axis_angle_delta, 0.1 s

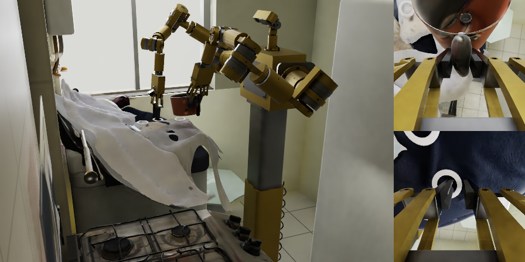R 443 -314 195, 8 -3 -100, 17 -98 4, 18. L 341 1 334, 8 -44 -90, -99 -17 0, 25. Camera 936 1678 854, -32 -88 -34, -94 34 0

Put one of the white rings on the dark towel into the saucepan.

right position: 0.0 0.0 -0.1; rotation: -0.61 0.73 0.31 0.2; gripper: 1.6
left position: 0.0 0.0 0.0; rotation: -0.76 -0.25 -0.60 0.1; gripper: 0.0
